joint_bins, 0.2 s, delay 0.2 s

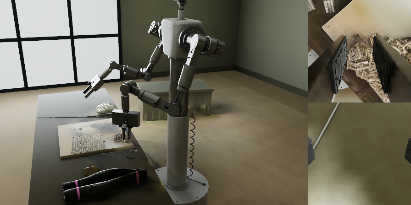R joints 114 -76 -84 -87 16 66 -8, 615 -435 144, 73 -1 -69, 1 -100 3, 94. L joints -106 -93 132 -95 -9 109 -101, 443 246 59, 0 0 -100, 84 -54 0, 26. Torso joints 400. Base. Camera 797 1882 898, -29 -89 -34, -95 31 0

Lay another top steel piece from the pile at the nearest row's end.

128 128 128 128 128 128 128 255 128 128 128 129 128 127 128 69 128 128 128 128
